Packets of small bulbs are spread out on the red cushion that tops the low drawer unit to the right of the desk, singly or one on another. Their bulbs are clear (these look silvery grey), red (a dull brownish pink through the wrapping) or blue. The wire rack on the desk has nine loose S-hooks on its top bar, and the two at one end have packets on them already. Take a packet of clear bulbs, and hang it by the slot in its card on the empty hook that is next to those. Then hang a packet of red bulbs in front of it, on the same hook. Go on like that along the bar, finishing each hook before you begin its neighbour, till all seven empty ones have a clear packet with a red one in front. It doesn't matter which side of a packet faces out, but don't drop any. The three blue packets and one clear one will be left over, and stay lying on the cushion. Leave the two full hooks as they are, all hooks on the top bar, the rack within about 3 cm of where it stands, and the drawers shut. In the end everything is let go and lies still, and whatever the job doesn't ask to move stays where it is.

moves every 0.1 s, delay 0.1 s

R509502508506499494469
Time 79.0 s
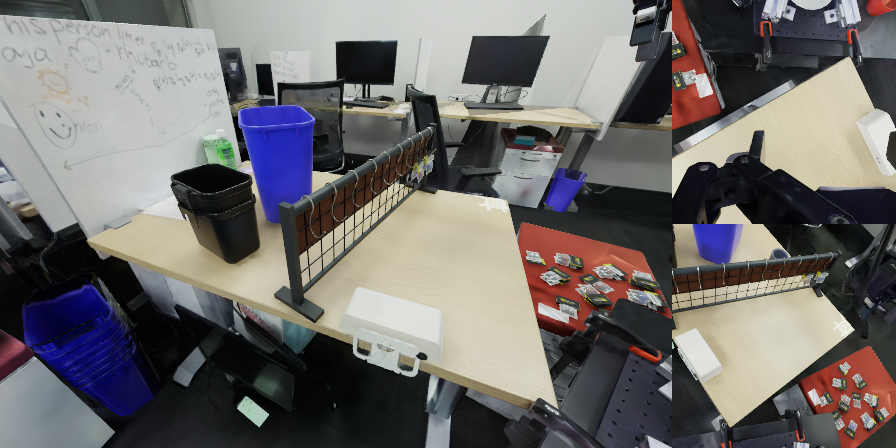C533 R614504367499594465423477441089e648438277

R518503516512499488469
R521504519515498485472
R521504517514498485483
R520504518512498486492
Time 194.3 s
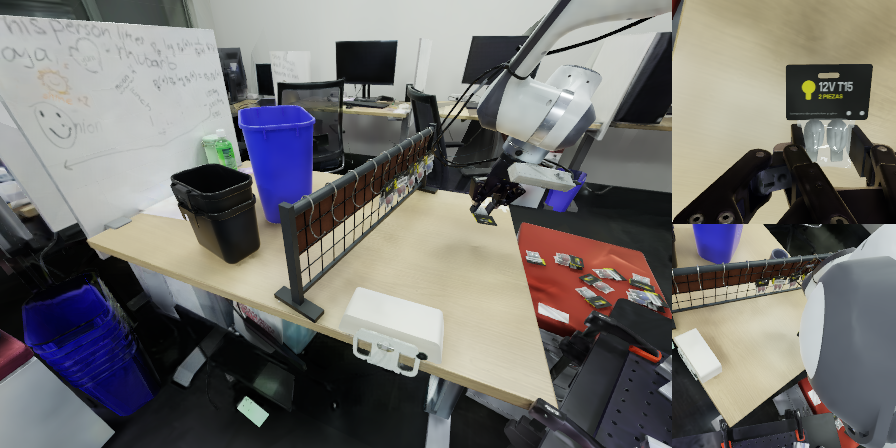C533 R594593409478596518403476506037e603452315

R452487495494540522490e502495491
R453487492492540522490e502495491
R454487489490540522490e503495490
R457487487488538522490e503495491
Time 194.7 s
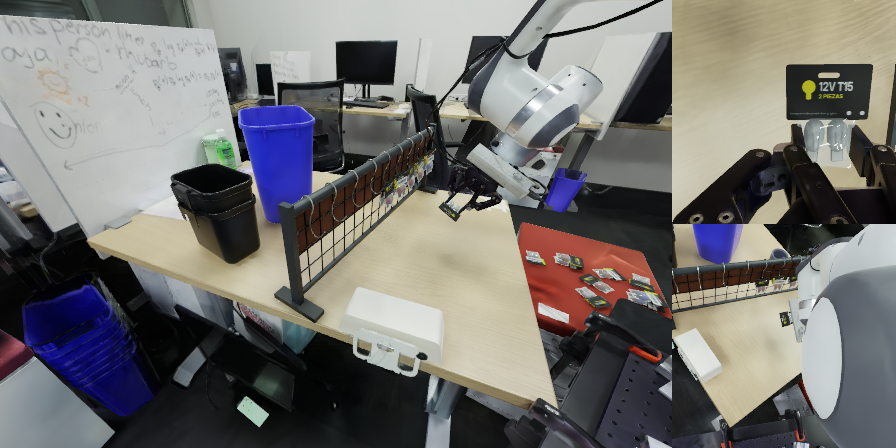C533 R577589407463589526430455555037e604450312

R460486487487537522490e504495491
R462486486486535521490e503495491
R465487484485533520490e503496491
R467488483485530520490e503496491
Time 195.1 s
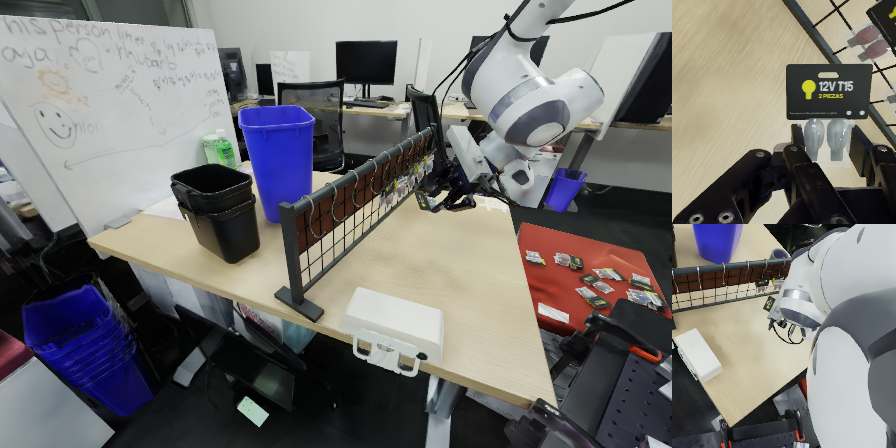C533 R558583401450580534495458591037e605448308

R471489484486527518490e503496492
R475490485486525516490e504497494
R478491485487522514490e503497494
R481492487489518512490e503497495
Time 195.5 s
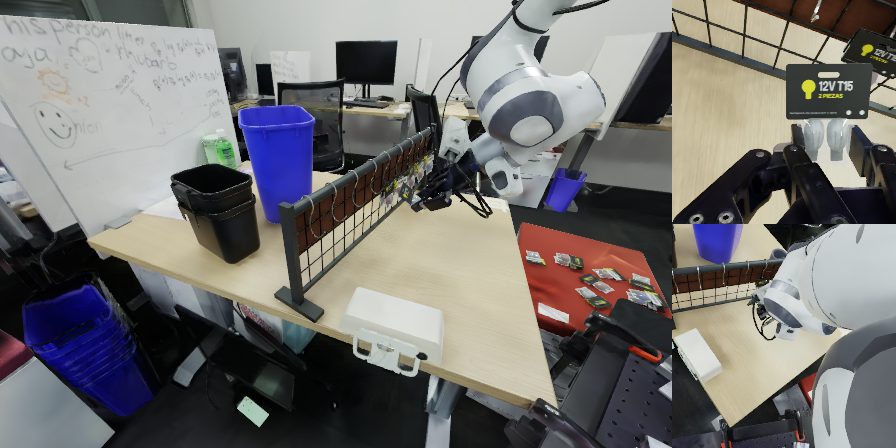C533 R547578395445574539540483590037e606446305

R486494490491514510490e502498496
R490495492494510507490e502498497
R494497495497505504490e501499498
R497499498e501499499
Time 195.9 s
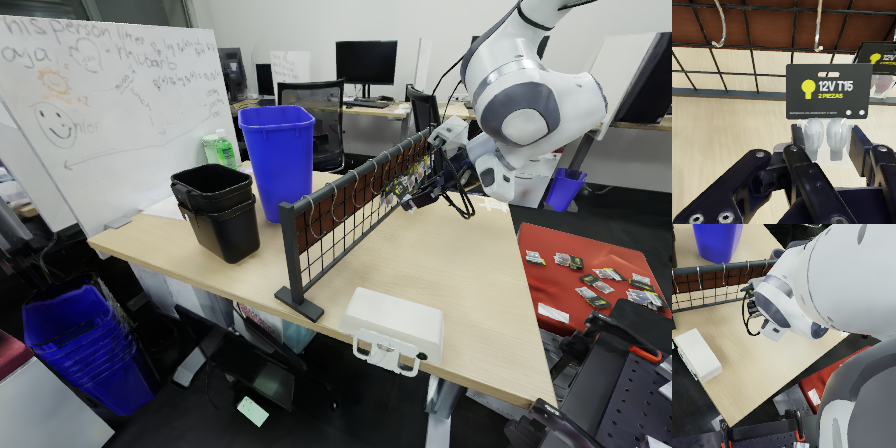C533 R541576391443571540556498583037e607446303

hold
hold
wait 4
R493497505
R486494510
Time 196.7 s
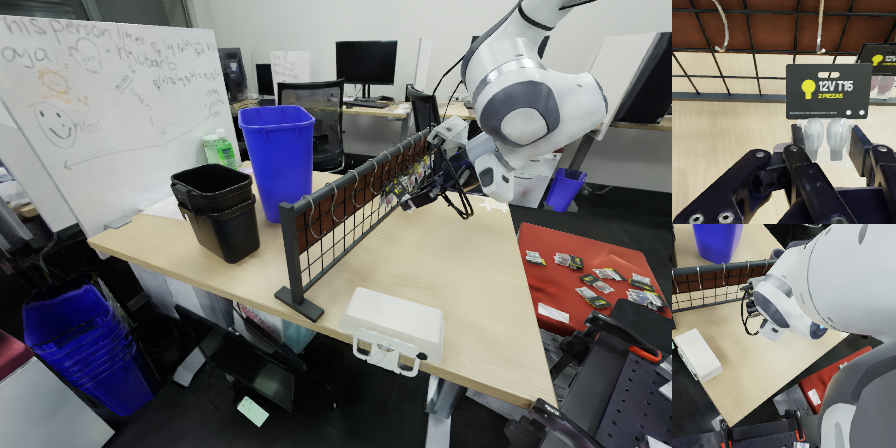C533 R540576391442571541557500582037e607446303

R486497511
R491504507
R496507503
R497506503
